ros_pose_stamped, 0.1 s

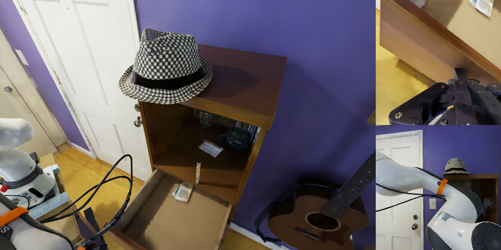R 229 -601 -415, 64 30 -71, 71 -58 40, 0. Camera 255 -813 202, 50 59 -64, 76 -65 1
pose: {position: {x: 0.2290, y: -0.6011, z: -0.4153}, orientation: {x: 0.804, y: 0.455, z: 0.381, w: 0.031}}
gripper: {position: 0.0000}

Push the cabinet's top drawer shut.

pose: {position: {x: 0.3061, y: -0.5676, z: -0.4156}, orientation: {x: 0.798, y: 0.440, z: 0.409, w: 0.043}}
